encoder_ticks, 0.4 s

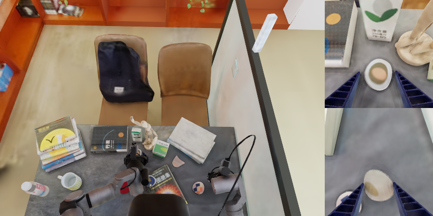R joints -1 -29 -2 -122 -22 97 -57, 299 -342 58, 29 -12 -95, -36 -93 0, 56. L joints -35 28 -60 -92 -9 69 9, 450 111 11, 72 7 -69, 9 -100 -1, 70. Camera 80 -27 1278, 47 -1 -88, 1 -100 1
2039,1720,2024,661,1795,3147,1395,56,1655,2368,1370,1006,1940,2828,2146,70

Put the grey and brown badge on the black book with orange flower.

2039,1720,2024,661,1795,3147,1395,44,1654,2366,1370,1009,1940,2827,2145,38
